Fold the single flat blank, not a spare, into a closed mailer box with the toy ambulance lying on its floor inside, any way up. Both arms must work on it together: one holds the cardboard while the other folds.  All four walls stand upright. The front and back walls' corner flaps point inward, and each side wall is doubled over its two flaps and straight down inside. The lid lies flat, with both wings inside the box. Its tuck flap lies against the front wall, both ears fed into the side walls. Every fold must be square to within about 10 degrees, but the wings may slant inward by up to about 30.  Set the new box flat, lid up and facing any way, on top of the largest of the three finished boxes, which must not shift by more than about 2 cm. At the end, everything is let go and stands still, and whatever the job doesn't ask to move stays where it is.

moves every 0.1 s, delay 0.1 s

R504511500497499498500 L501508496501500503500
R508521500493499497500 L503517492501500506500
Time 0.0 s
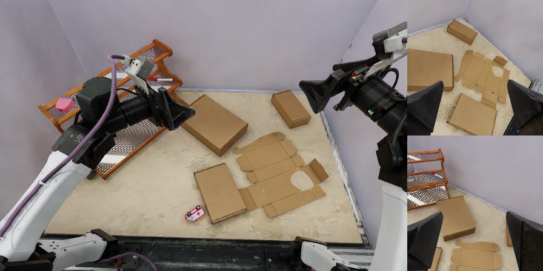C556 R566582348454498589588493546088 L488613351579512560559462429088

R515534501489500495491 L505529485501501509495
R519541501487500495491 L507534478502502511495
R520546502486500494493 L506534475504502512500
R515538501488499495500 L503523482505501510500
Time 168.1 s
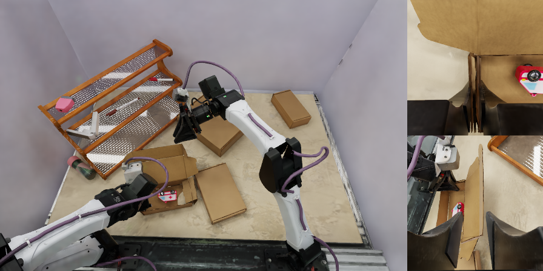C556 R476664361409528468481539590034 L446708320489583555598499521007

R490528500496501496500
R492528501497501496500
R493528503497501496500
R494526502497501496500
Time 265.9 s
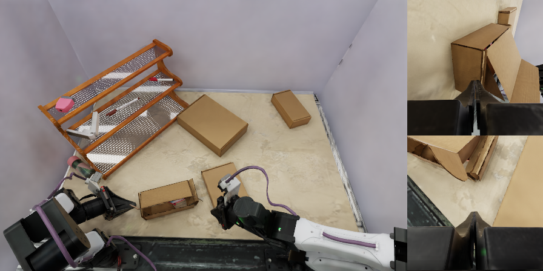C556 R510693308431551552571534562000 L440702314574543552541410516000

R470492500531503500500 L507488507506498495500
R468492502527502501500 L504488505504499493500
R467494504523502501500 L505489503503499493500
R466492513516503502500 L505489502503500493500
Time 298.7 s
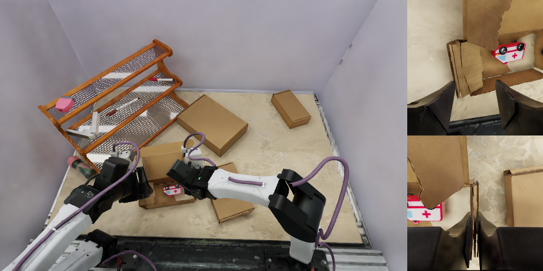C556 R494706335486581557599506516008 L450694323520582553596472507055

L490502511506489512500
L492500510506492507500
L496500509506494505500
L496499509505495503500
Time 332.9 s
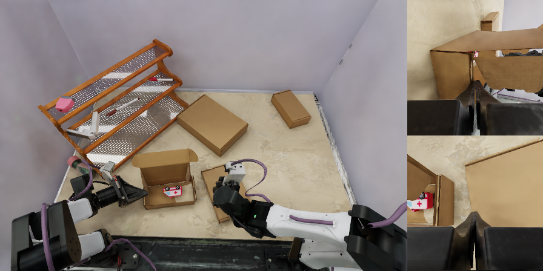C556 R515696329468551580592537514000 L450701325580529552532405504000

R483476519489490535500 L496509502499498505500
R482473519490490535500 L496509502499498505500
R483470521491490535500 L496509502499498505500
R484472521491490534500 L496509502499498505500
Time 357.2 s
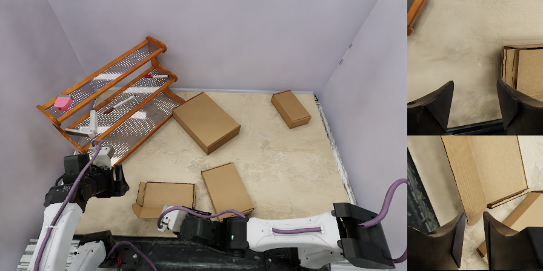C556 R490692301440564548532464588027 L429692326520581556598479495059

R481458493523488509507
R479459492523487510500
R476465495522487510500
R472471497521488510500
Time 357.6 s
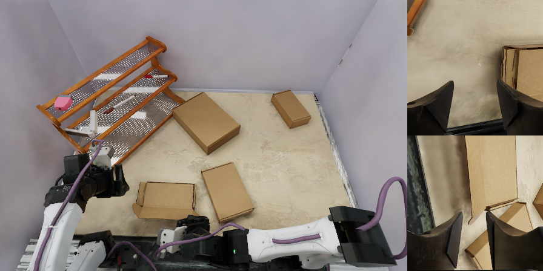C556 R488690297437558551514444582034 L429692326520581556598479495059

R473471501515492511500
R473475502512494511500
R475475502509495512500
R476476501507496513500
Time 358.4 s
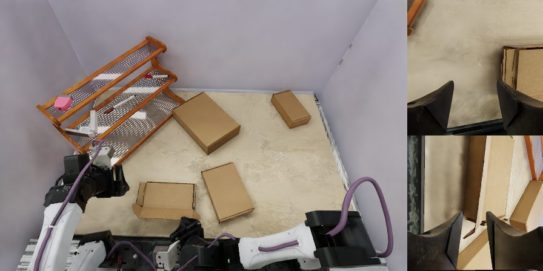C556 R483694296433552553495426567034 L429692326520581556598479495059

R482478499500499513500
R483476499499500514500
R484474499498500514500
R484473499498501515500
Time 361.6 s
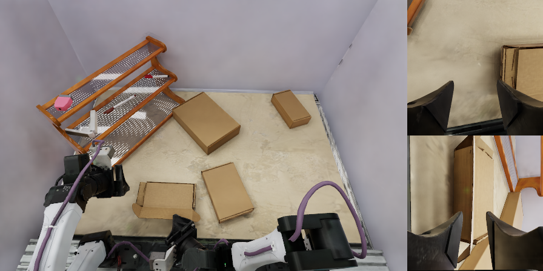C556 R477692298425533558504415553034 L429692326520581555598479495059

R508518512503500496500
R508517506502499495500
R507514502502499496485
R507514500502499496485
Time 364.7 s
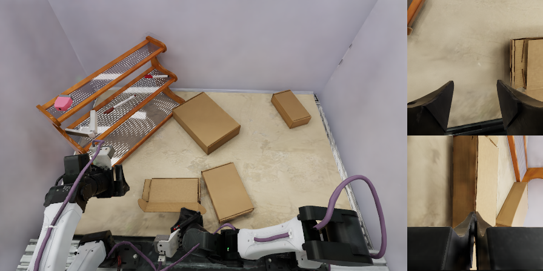C556 R482692306432546557496420559001 L429692326520581555598479495059

R487468501496497510499
R487470499497497510499
R487473497498497510499
R487473497498497510499
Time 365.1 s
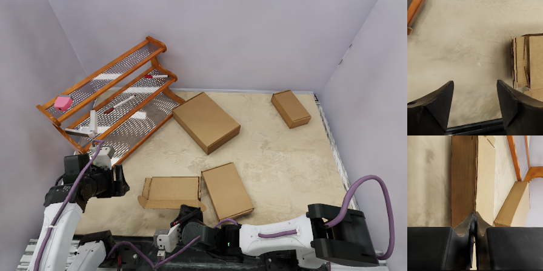C556 R482690308432547556496421562001 L429692326520581555598479495059

R486472497499498511499
R486472498499498511499
R486473498499498511499
R489479498499498509499
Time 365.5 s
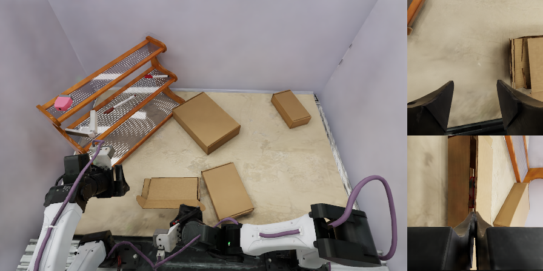C556 R481687308430546555498422562001 L429692326520581555598479495059

R493488498499499506499
R496495499500499503499
R497498500
R497499500
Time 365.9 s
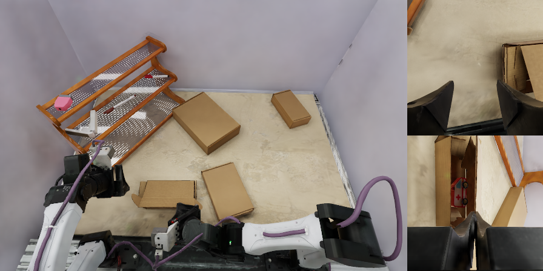C556 R480683307427543554501422563001 L429692326520581555598479495059

hold
hold
hold
R501503500
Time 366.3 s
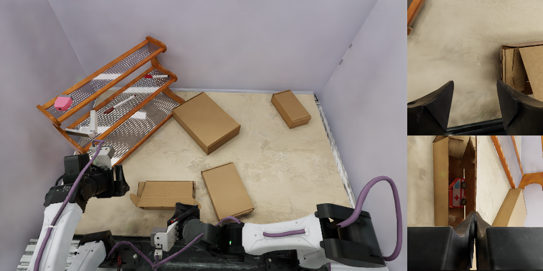C556 R479682307426541554502422563001 L429692326520581555598479495059

R501503500
R501503500
R501503500
R501503500
R501502502499500498499
R501501503498500497499
R501497507495499497499
R502493511493499497499
R503490514492499497499
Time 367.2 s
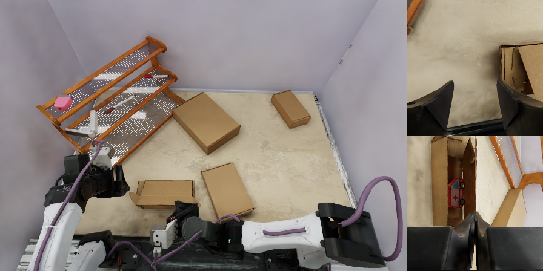C556 R478681309426542553502423564001 L429692326520581555598479495059

R504487514491499497499
R505487514490498497499
R505488514490498498499
R505490514490498498499
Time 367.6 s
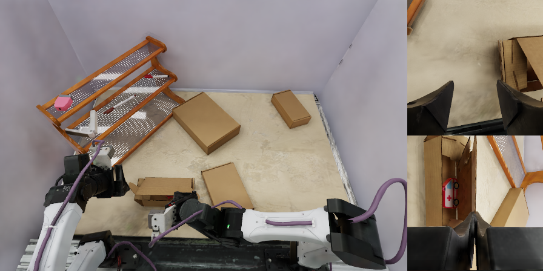C556 R478677316427545551503427569001 L429692326520581555598479495059

R505491514489498498499
R504492515489498498499
R504493516489498498499
R504497516489497498499
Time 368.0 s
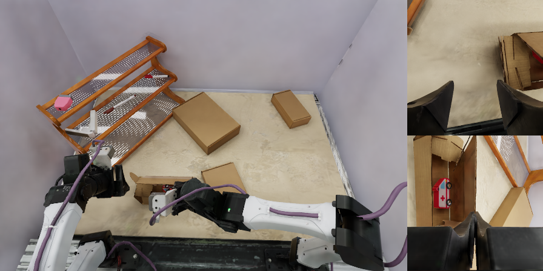C556 R478672323427548548504433574001 L429692326520581555598479495059

R503501515488497497499
R502506515487497496499
R501510515486497496499
R501513514486497496499
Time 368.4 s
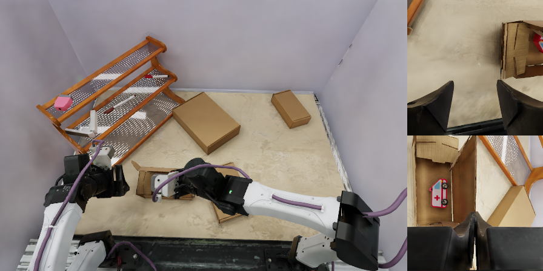C556 R479669331426551545506439579001 L429692326520581555598479495059

R502513514485497496499
R501514514485497497499
R501515514484497497499
R501519512484497497499 L499500501
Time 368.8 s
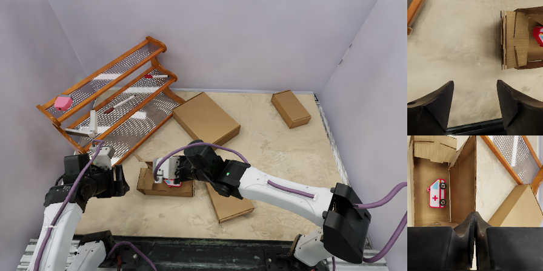C556 R479669340426554540506446584001 L429692326520581555598479495059

R501522510483497497499 L498500501500499501500
R502527508482497496499 L503500502500496501500
R503531507481497496499 L507500502501494502500
R504532503482497495499 L517500503502492503500
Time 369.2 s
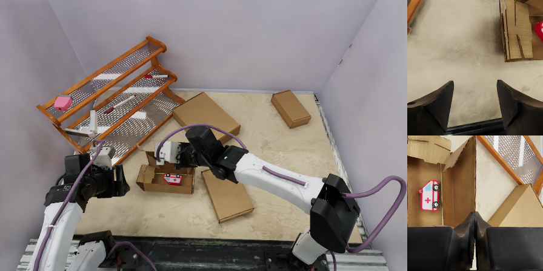C556 R479669349425556537508453588001 L430692326520581555598479495059

R504533497483497495499 L522500505504490504500
R503532488484496494499 L515499507504489503500
R504530483485496494499 L511499508505488503500
R504529480486496494499 L506499510505488503500
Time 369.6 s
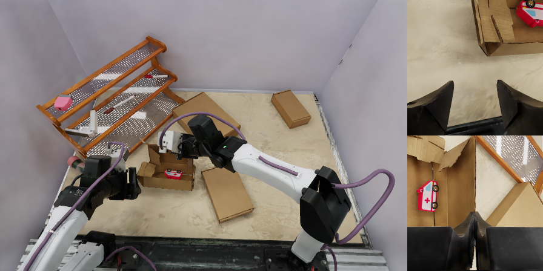C556 R479670355425556535509456589001 L439693324520581554598481493059

R505529479487497494499 L509499509505490503500
R505529480487497494499 L510498508505492502500
R505529480487497494499 L505500509504492502500
R505528481487497494499 L501502508504493502500
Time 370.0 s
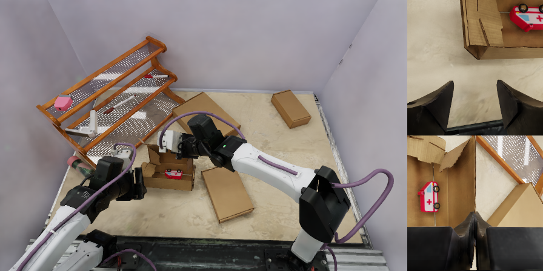C556 R479670355425556534509457590001 L444693325517581556598482495059

R506528482488498494499 L500504508503494502500
R507524486491499493499 L501505507504496501500
R507511494497500495499 L500503507504496501500
R505499500503501498499 L499502507504497501500
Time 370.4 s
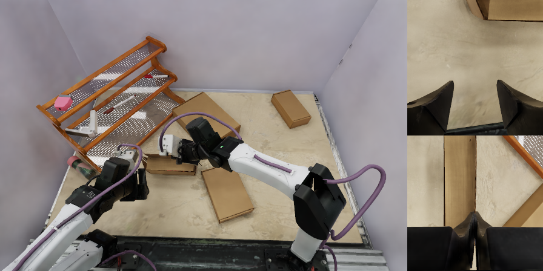C556 R479678350426562524505469595001 L446695325516581556599483497059

R504497502504501499499 L498502506503497501500
R504496503504501499499 L498501506503497501500
R504495503504501499499 L497501506503497501500
R503494504504501499499 L497499506503497501500
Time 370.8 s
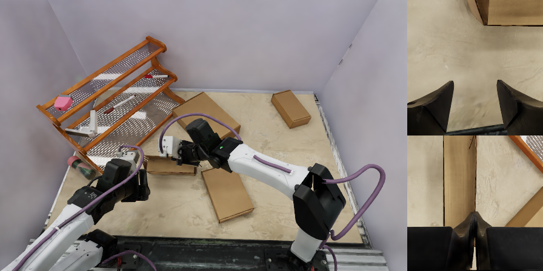C556 R479679349426564523504471595001 L446697324516581556599483496059

R503494503504500500499 L497498507503496501500
R502494503503500500499 L497498506503496501500
R501494503 L496498506503496501500
R500494504 L497498505503497501500
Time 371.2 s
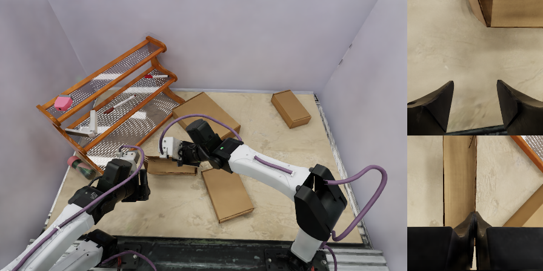C556 R480679349427564524504469595001 L446697325515581557599484497059

R498494504 L497498504502498501500
R498494504 L498499502
R498494503
R498495503
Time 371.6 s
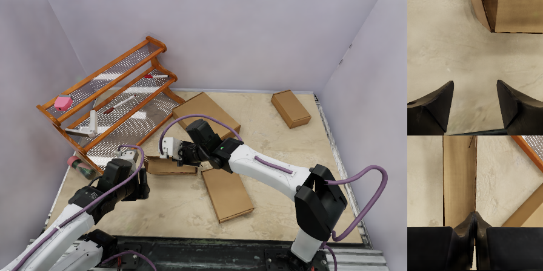C556 R480679349428565524504469595001 L446696326513580559599484499059

R498495502
R497495502
R497495502 L499500497499502498495
R497495502 L497499494498504496495
R497495502 L490497490498505493478
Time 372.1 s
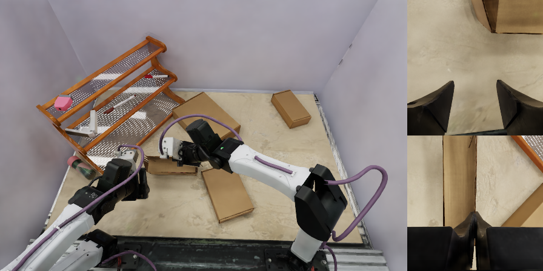C556 R480679349428565524504469595001 L445696326514579559599484499056

R497495502 L483497487498507490482
R497495502 L479497483498508489469
R498495502 L481498481497510488481
R498495503 L485498481497511489469
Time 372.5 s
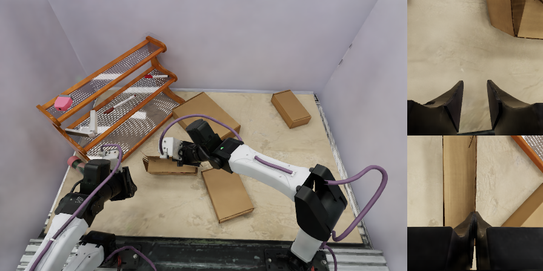C556 R480679349428565524504469595001 L436694326516576562597476504025

R498495503502501502499 L488498482498511488482
R498494502504502502499 L498497486499511489490
R498495500506502501499 L506495491500511489500
R499496495510503501499 L515493495501513484500
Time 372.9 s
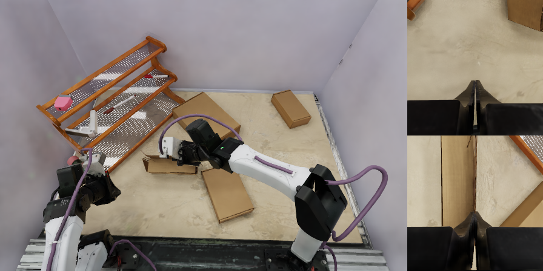C556 R480679350428564526505467594001 L428694323520576562595469507000

R500498488513504501499 L517492497501513479500
R501503481515503501499 L514492498501510474500
R501505480515503501499 L516490500502510471500
R501505483516503501499 L517487501504510470500
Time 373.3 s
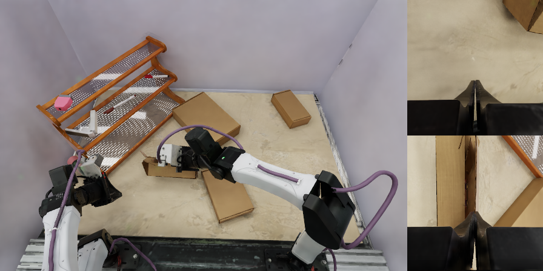C556 R480677347429562533506459591001 L428696322533575558590457504000

R501505485516503501499 L517484502505510470500
R501505485516502501499 L515483503506509470500
R501505484516502501499 L514483503506508470500
R501504484516501501499 L512482504506506474500
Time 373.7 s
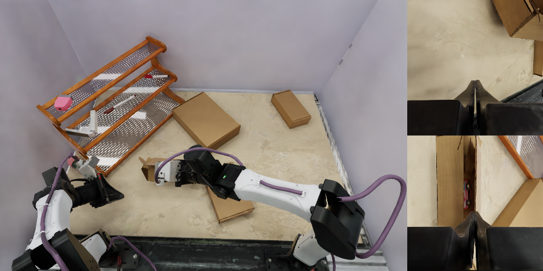C556 R480678340429558541506447585001 L429698321553567552577436505000

R501505484516501502499 L511482503506504479500
R501505484516501502499 L509481504506503485500
R501505484515502502499 L507481504506501490500
R500505484515502502499 L506482504506501491500
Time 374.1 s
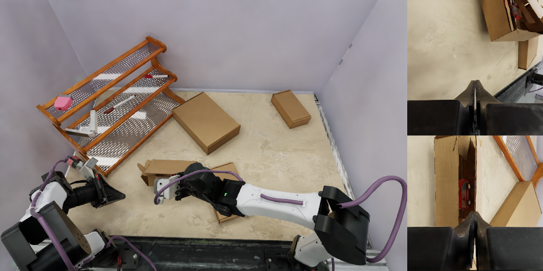C556 R480680333429551548504435576001 L431699321565558549565424503000

R501505484515502502499 L505483503505500492500
R502506484515501503499 L505483503505500492500
R503506484514501503499 L505484503504500492500
R503507484513501503499 L505485503504500493500
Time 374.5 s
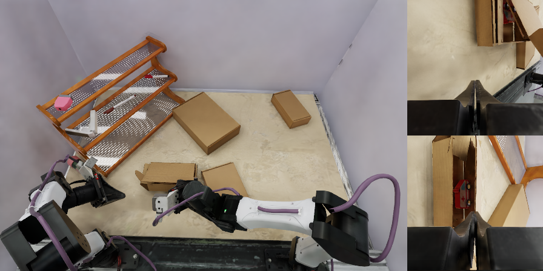C556 R479682326428545553503426567001 L431698322566556550564423502000

R503507484512502503499 L505489502503500494500
R503509484511502502499 L504493501502500496500
R504512484510502502499 L503496500
R505516484509502501499
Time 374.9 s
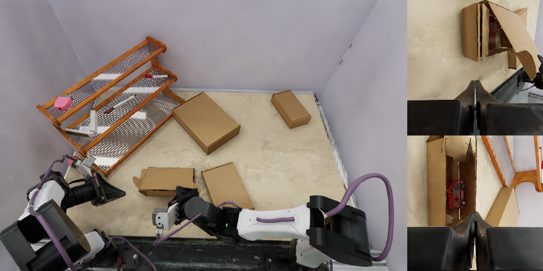C556 R478682320427537557504419558001 L432695322569551551559419500000

R505521484509502500499
R506524484507502499499
R506525484506502499499
R507525484505501499499
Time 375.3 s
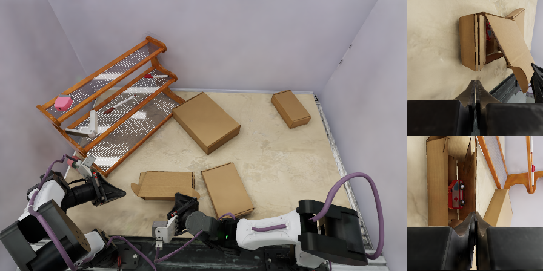C556 R478684315426532559504414551001 L432694322570550551558419500000

R507525483504501499499
R507525484503501498499
R508525486
R508524489
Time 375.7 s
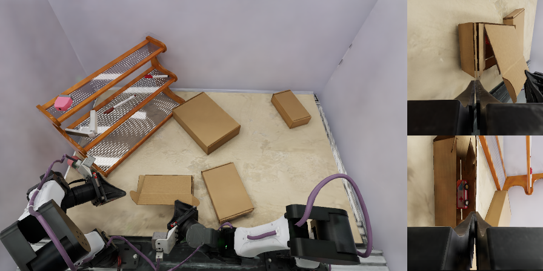C556 R477687310425529560504412547001 L432694322570550552558419499000

R509525491
R509525491500501498499
R510525491 L499502500
R510523492
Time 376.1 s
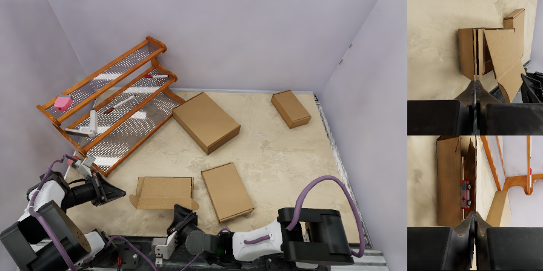C556 R477689307425528560504411546001 L432694322570550552559419499000

R509523493499501497499
R509524493499501497499
R509524494499501497499
R510524495498501497499
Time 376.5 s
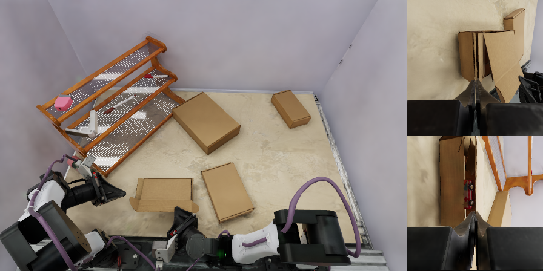C556 R477690305425528560504411546001 L432694322570550552559419499000

R510523496498501497499
R510521497498501497499
R510521497498501497499
R510521497498501497499
R510521497498501497499
R510521497498501497499
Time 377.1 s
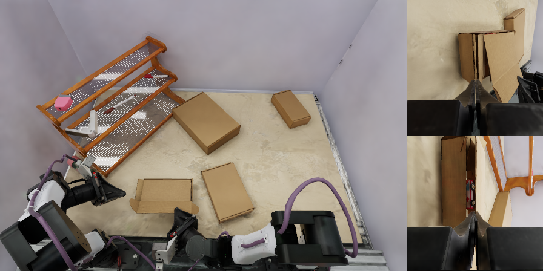C556 R477691305425528560503411546001 L432694322569550552559419499000

R510519497498501497499
R507512499
R504504501
R501500502
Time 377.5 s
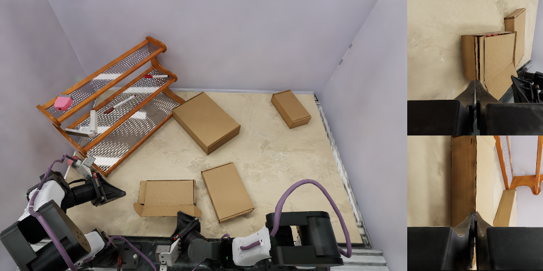C556 R479696304426531559501412547001 L432694322569550551559419499000

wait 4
R502502501498500498499
R503503500496500496499
R503499501491499496499
R503494501487499495499
R501489502484499496499
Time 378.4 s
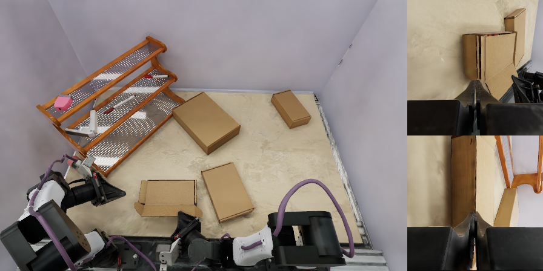C556 R480696304426532560502413548001 L432694322569550551559419500000

R499484503483498496499
R497481503483497498499
R496479502484497498499 L500500501
R496479502485496499499 L503501503500500498500
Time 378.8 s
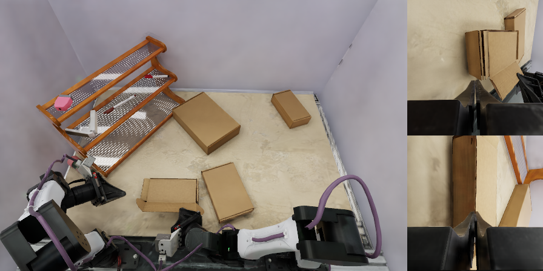C556 R481692307428542556502421562001 L432694322569550551559419500000

R495478502485496499499 L506502506500500496500
R495477502486496500499 L514506509499501493500
R495474503487496501499 L523509510499503489500
R495476502491496501499 L529510509499503487500
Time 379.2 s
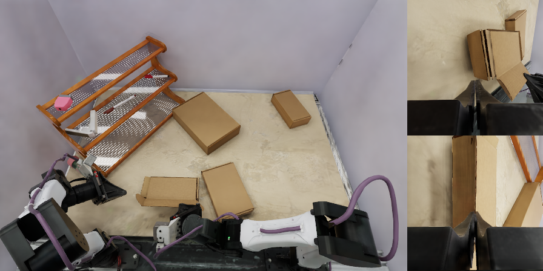C556 R481688309429549551502430571001 L433696324570550550558418501000

R495479500494496502499 L528506510500502487500
R495482498496496502499 L520501509501501490500
R494483497497496503499 L516498509502500493500
R494482498498496503499 L515497506503499494500
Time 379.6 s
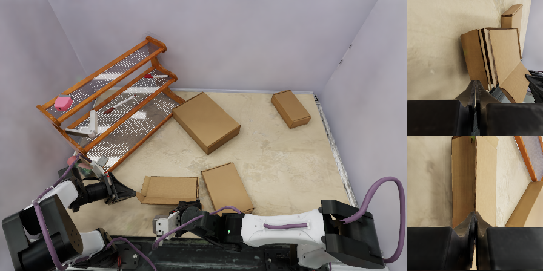C556 R481687310430552548502434575001 L440700325576547546551414502000

R494481499499497504499 L516498503502500495500
R494480499500497504499 L515496501503500496500
R494480499500497504499 L513494503504501497500
R494481500500497504499 L512495501504501497500
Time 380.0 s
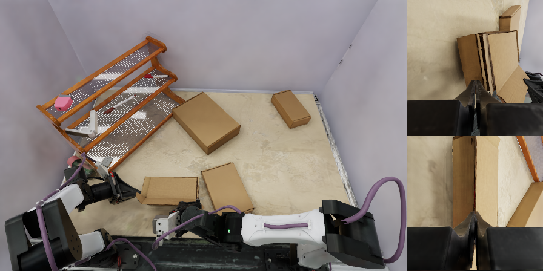C556 R481686310429553547501435576001 L444701325576545546550413504000

R494485499500497503499 L511496500503501497500
R496493499 L509497499503501497500
R498499498 L508497498503502498500
R499501499 L507496498503502498500
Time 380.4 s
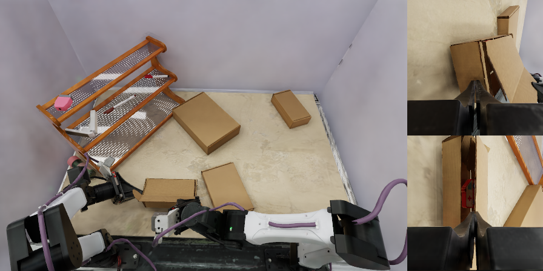C556 R480682310427551546503435576001 L446701325577545546549413503000

L506496498503502498500
L505496498503502498500
L505497498503502498500
L505497498502502498500
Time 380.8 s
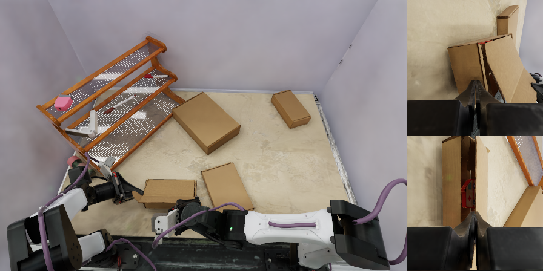C556 R480682310427551545501435576001 L446701325577544546549413503000

L505497498502502498500
L504496498502501498500
L503496498
L503497499
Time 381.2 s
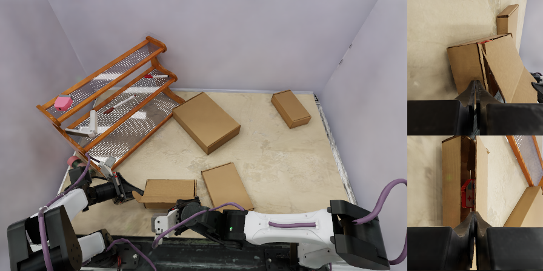C556 R480682310427551545501435576001 L447701325577544546549413502000

L503497499
L503498499
L502498499
L502498499
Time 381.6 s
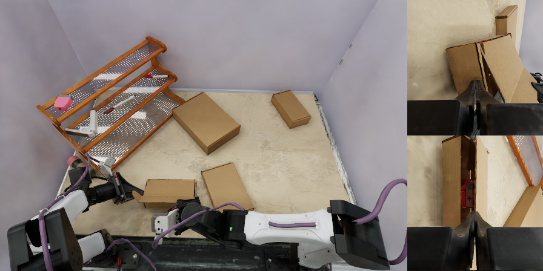C556 R480682310427551545501435576001 L447701325577543547549413501000

L502498498
L502499498
L502499498
L502499498
L501499498
L501499499
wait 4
L499500497500501500500
L496500496500502500500
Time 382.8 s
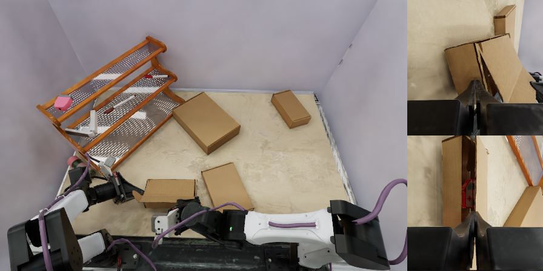C556 R480682310427551545501435576001 L447701325577542547548412500000

L492500496
L488499496499501499500
L489495493500501497500
L490492491502501497500
